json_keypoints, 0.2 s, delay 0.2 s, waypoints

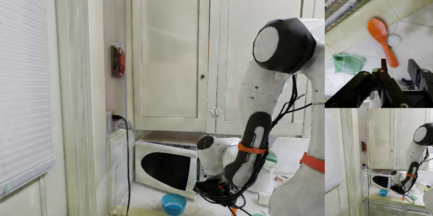R 401 -205 82, 5 -49 -87, 98 18 -5, 37. Camera -64 418 568, 85 -52 -11, -52 -85 1
{"arm": {"points": [395.4, -146.6, 186.1, 373.3, -210.4, 82.9, 429.5, -200.0, 80.3]}}

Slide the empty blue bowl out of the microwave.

{"arm": {"points": [436.1, -100.1, 194.1, 414.1, -166.2, 92.3, 469.1, -152.0, 87.2]}}
